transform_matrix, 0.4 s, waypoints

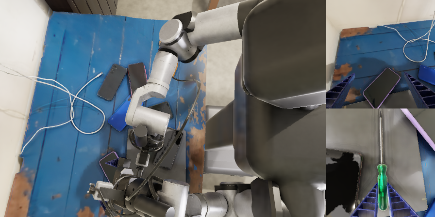R 322 97 35, 4 31 -95, 99 -12 0, 19. L 441 220 199, 81 -12 -58, -14 -99 0, 103. Camera 257 132 917, 1 -22 -97, -100 -8 1
right matrix: 0.110 0.993 0.040 0.322 0.944 -0.116 0.309 0.097 0.312 0.004 -0.950 0.035; gripper: 0.019
left matrix: 0.574 -0.142 0.807 0.441 -0.079 -0.990 -0.118 0.220 0.815 0.004 -0.579 0.199; gripper: 0.103

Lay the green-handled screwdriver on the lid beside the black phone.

right gripper: 0.040
